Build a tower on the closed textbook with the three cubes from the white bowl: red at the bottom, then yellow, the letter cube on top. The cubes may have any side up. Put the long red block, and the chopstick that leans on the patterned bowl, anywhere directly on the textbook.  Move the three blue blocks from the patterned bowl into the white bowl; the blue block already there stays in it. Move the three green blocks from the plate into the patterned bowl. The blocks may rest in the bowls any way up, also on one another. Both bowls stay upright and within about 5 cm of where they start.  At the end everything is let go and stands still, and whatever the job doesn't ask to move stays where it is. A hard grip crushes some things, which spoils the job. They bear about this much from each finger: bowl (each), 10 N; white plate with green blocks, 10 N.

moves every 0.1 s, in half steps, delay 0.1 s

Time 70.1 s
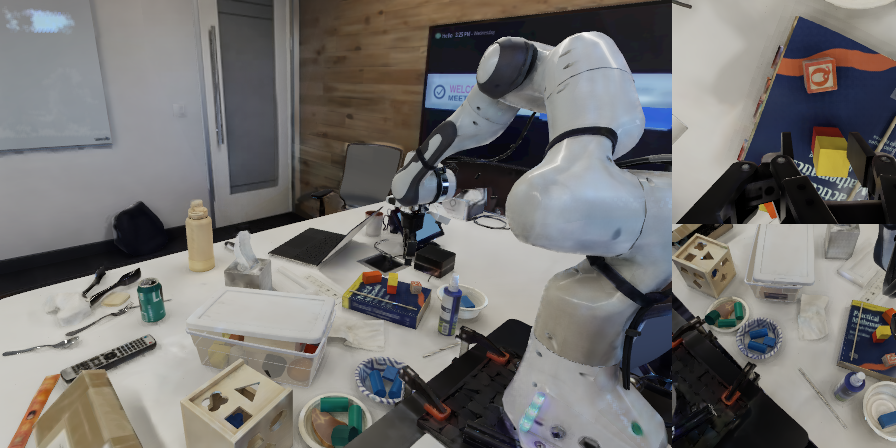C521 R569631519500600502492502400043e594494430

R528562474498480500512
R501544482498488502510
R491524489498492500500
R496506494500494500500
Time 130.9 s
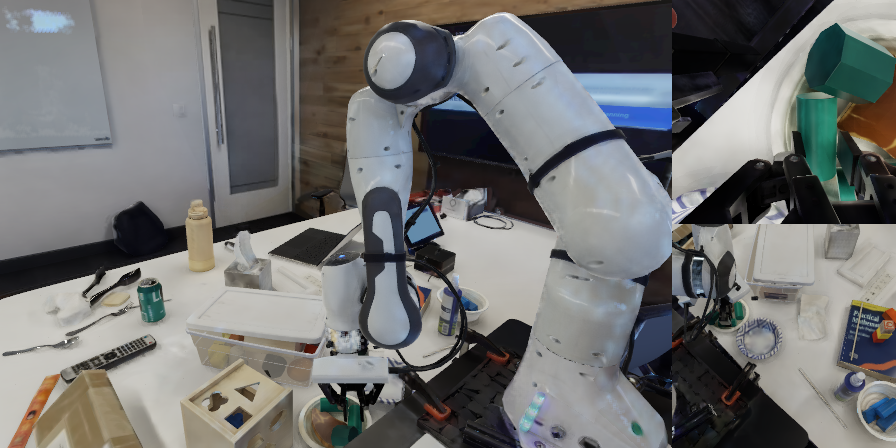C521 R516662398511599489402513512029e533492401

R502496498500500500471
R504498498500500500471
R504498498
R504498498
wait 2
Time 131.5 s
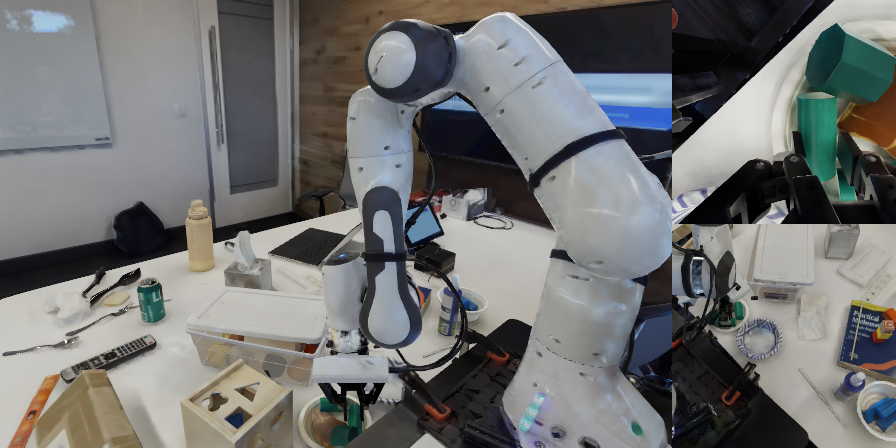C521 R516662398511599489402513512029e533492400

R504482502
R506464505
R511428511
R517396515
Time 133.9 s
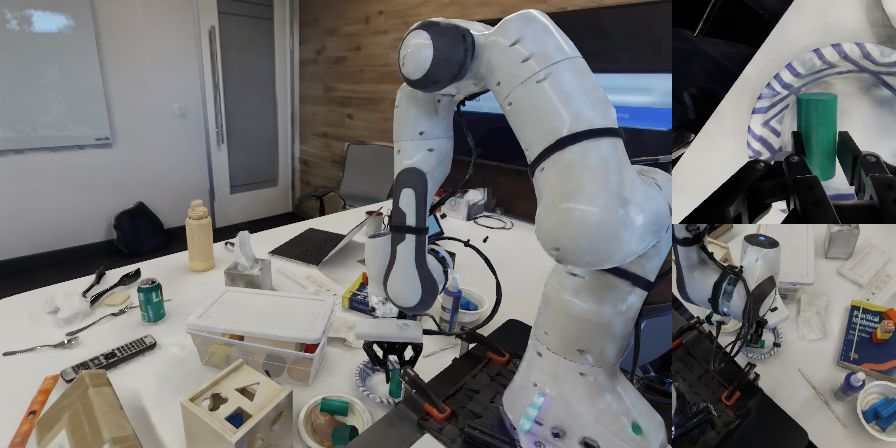C521 R542659420514598485405518527028e551488414

R495518510
R497518508
R498516504
R500510502
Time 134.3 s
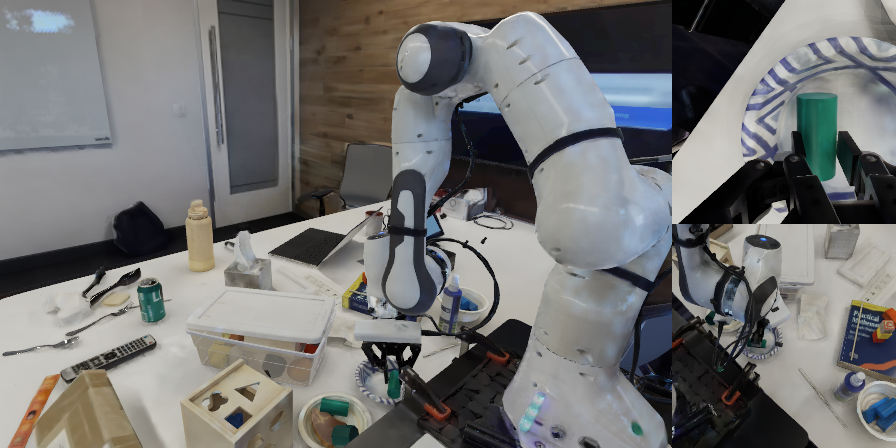C521 R541660421514598485405518527028e550489415

R500504500
hold
R500496502
R500494500
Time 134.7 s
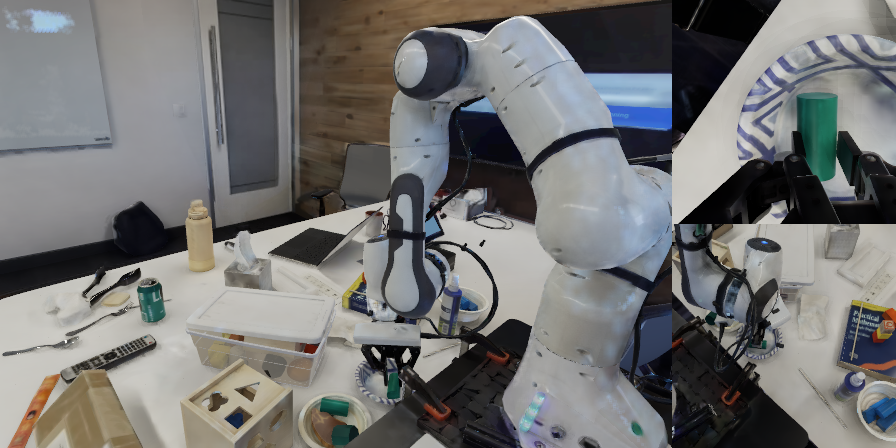C521 R541662421514598485405518526028e550491416

R500494500
R500494500
R500494500
R500494500
R500494500
R500494500
R502496500
R502496498
R504498496
R504498496
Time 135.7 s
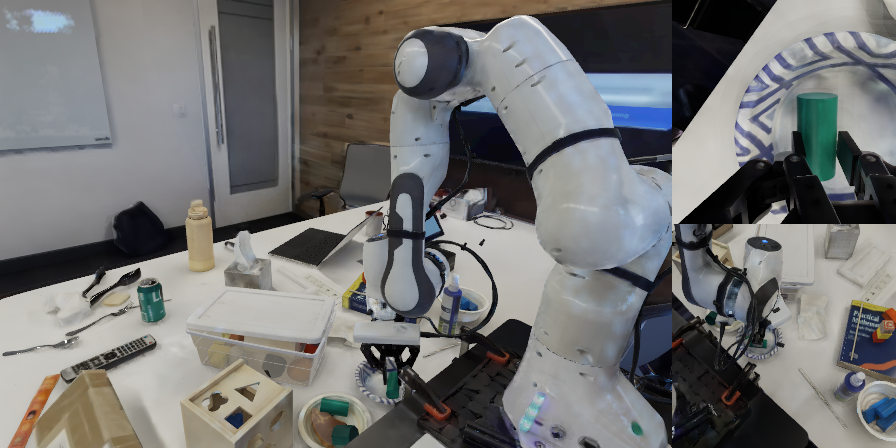C521 R541661422514598485405517526028e550491416

R504498496
R504498496
hold
hold
hold
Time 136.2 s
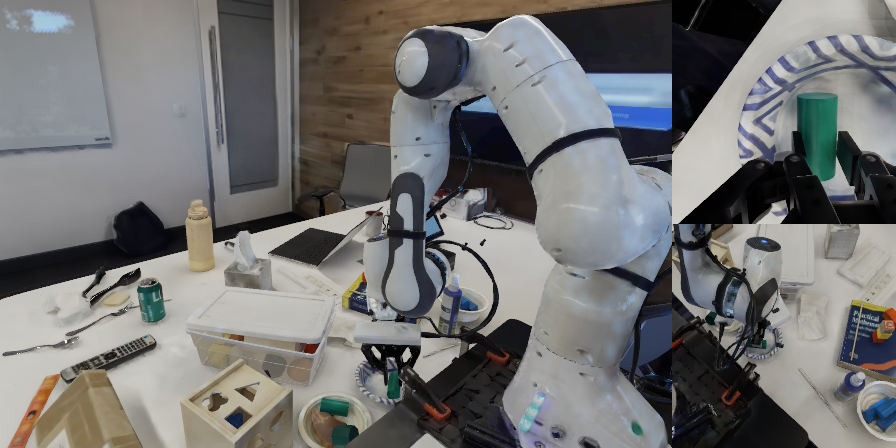C521 R541661421514598485405518526028e550490415

hold
hold
R500500502500502498514
R500500502500502498511
R496480504500502498511
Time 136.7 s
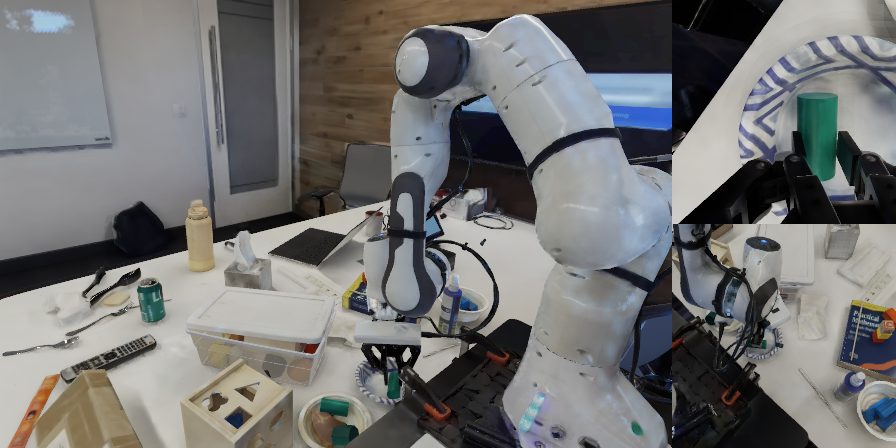C521 R541661421514598485405518526032e550490415

R493462507
R474438498500488502500
R455420488499474508500
R444426475495444516500
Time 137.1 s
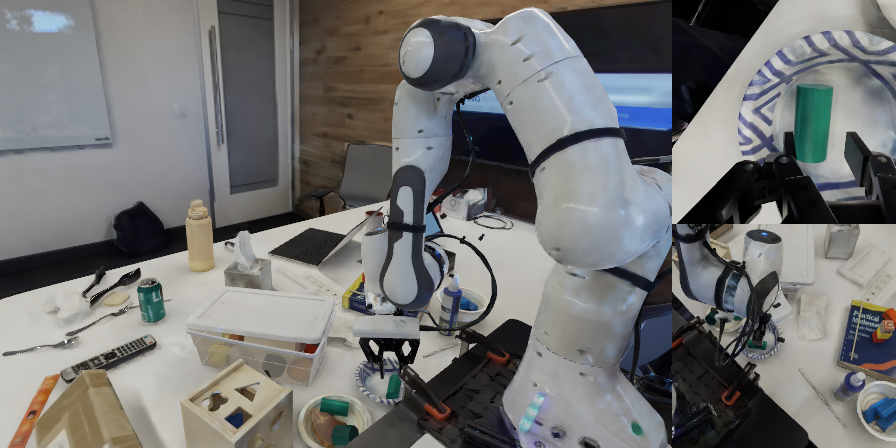C521 R539657422514598486404517524040e552486413

R443438471494418523500
R451458470494402525500
R457472471496394526500
R455482472498390526500
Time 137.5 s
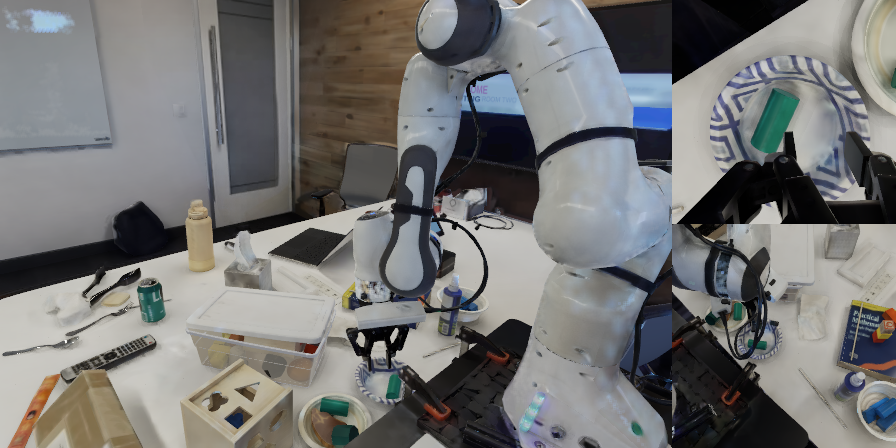C521 R531648419510599489402508483040e555479409

R452488472500388528500
R449490470502388528500
R448492472504388526500
R446494472506388524516
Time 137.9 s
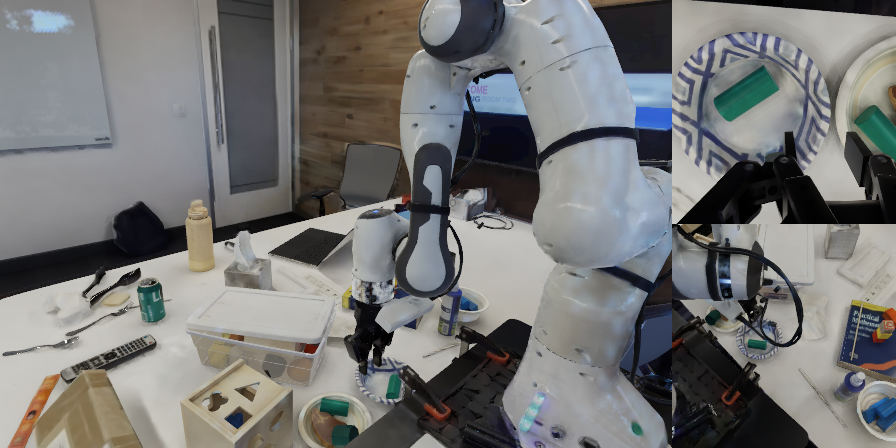C521 R525645415502600493427496431040e555478407

R444494473510386523516
R436500473512388523513
R429506472514388521500
R432524476511414515500
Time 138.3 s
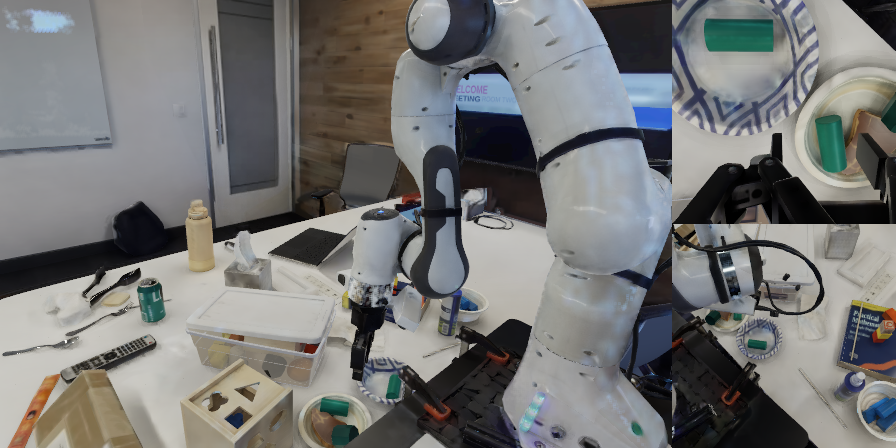C521 R518643410494600496477495403055e548478402

R442544479509440509500
R461544489504466506500
R478540502502482504500
R487530509500492502500
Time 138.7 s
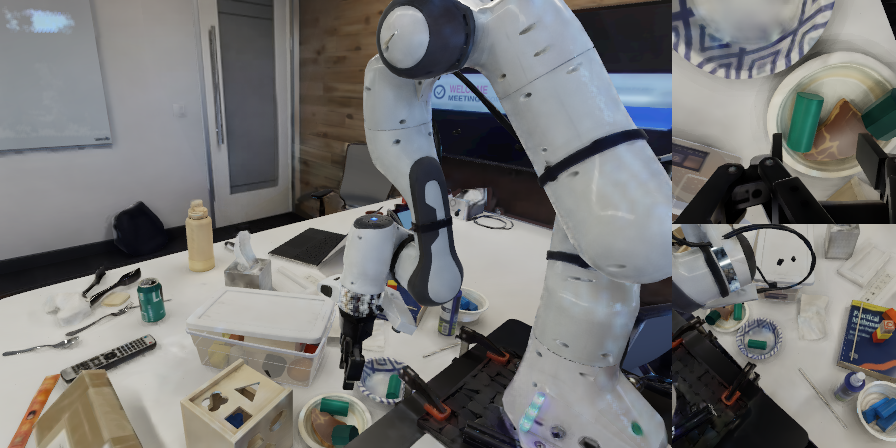C521 R511645405490600498508499400055e536482392

R491522513e483526513
R489516513
R491514511
R491514507
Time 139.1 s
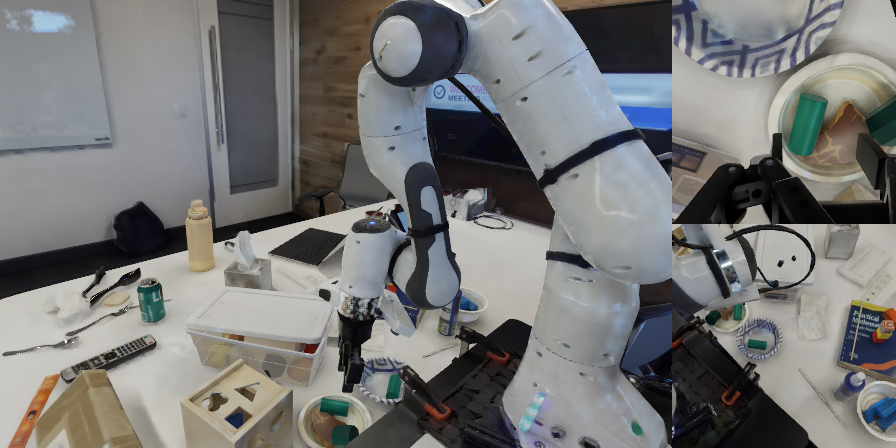C521 R511646406490600499510500401055e534484392

R492512501
R494510497
R496504494
R498500496
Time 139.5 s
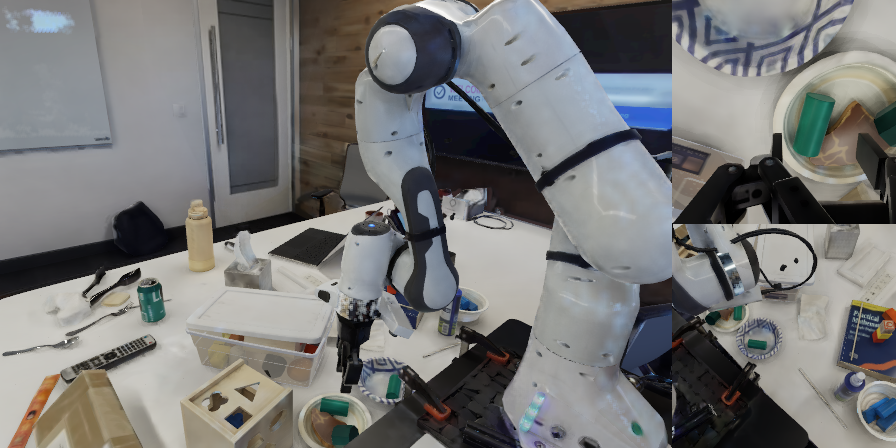C521 R510648407490599498511499401055e533486393

hold
R500496500
R500496500
R500496500
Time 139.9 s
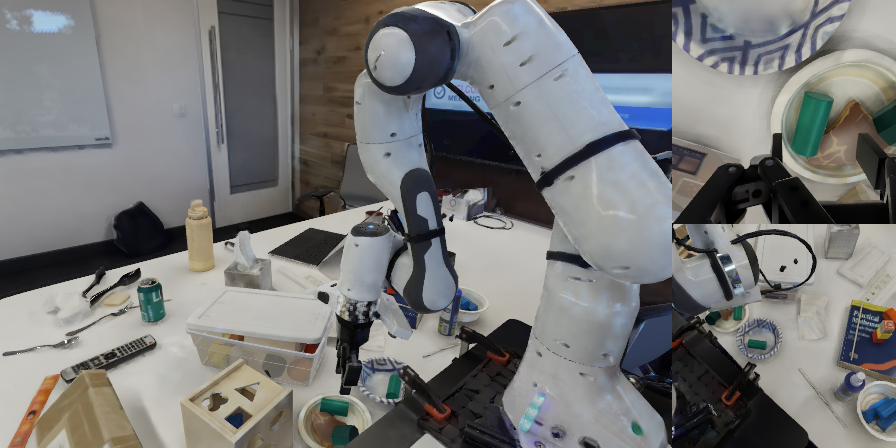C521 R510648407489599498511499401055e533486394

R500496500
R500496500
R500496500
R500496500
R500496500
R496474498500504498500
R494454497502510496500
R483432491505522490500e604420519
R477414490507534483500
R481464492509538483500
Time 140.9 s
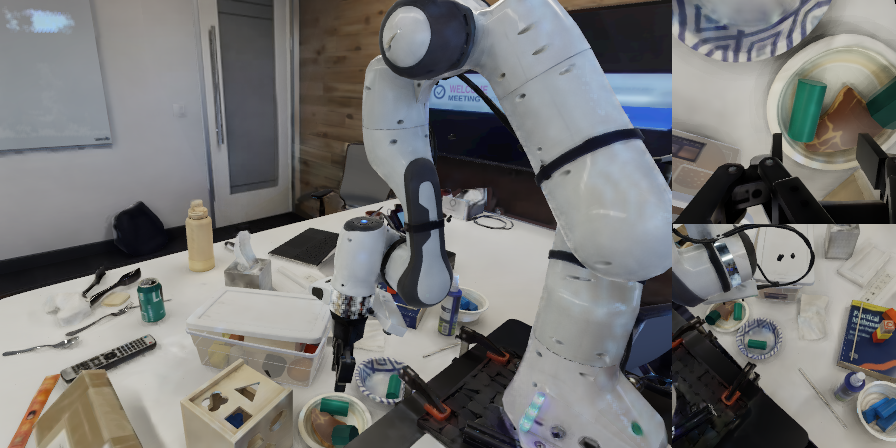C521 R506644405491600498505498400055e539482396

R496520496510538481500e472506472
R509560491507530483500e423542466
R509582485505520486500
R503568492503510492500
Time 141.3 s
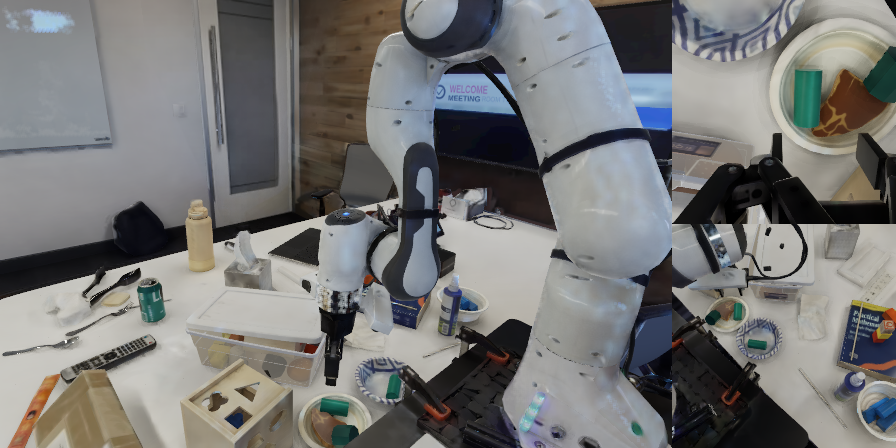C521 R504643405498600503489502401055e543477395

R498550500502506496500
R499532506
R499520508
R499514506
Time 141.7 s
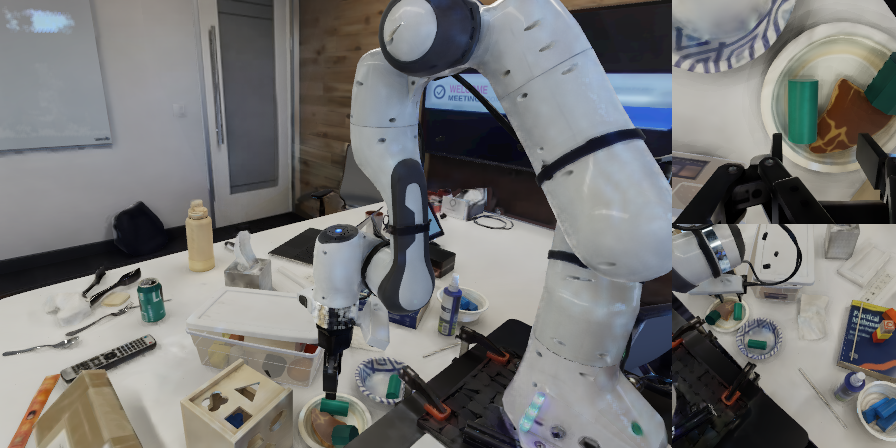C521 R504648404501600503488503401055e536482393

R500512504
R500512500
R500510498
R500506496
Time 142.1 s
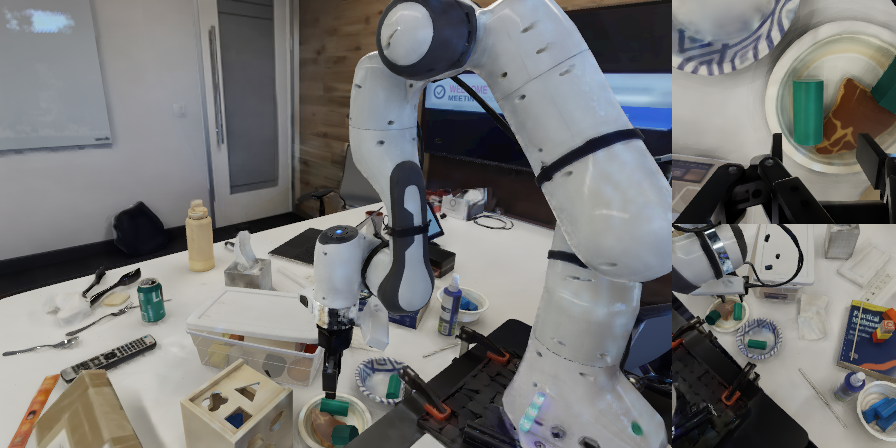C521 R505649405500600503486503401055e535483393

hold
hold
hold
hold
